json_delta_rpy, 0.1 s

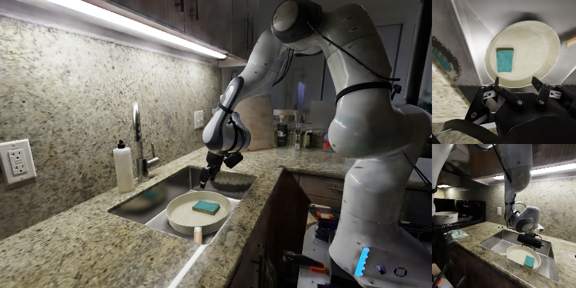R 547 -197 -12, 31 1 -95, -1 100 1, 89. Camera 122 563 384, 43 -87 -23, -90 -44 -1

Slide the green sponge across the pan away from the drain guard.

{}
